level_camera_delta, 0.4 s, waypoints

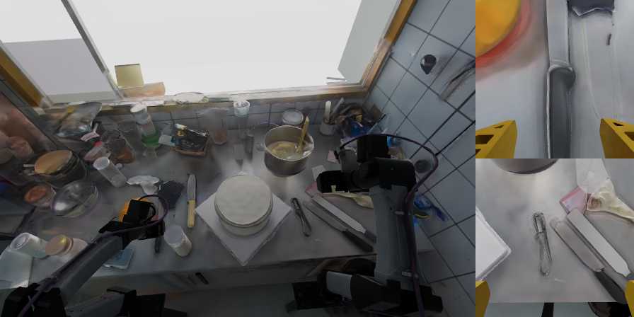R 309 566 364, -4 88 47, 100 1 5, 93. L -378 803 312, -8 91 40, 99 1 16, 56. Camera 880, -3 76 65, 100 3 0

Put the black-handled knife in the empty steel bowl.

R500500500 L500561501500500500500
